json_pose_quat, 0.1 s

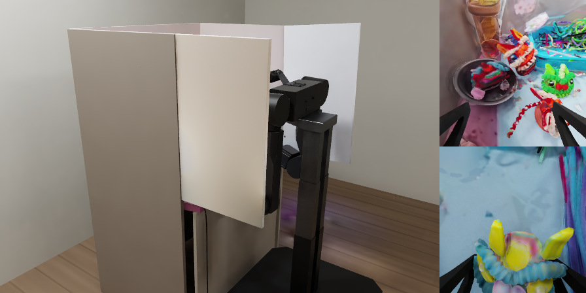R 414 -166 30, 56 6 -83, 12 -99 1, 81. L 444 222 119, 92 -2 -38, -2 -100 1, 99. Camera -660 1460 798, 55 -76 -34, -81 -58 0
{"right": {"position": [0.414, -0.166, 0.030], "rotation": [0.014, -0.954, -0.059, -0.294], "gripper": 0.081}, "left": {"position": [0.444, 0.222, 0.119], "rotation": [0.010, 0.832, -0.005, 0.555], "gripper": 0.099}}

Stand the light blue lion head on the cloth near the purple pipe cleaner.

{"right": {"position": [0.415, -0.161, 0.020], "rotation": [0.022, -0.955, -0.061, -0.289], "gripper": 0.076}}
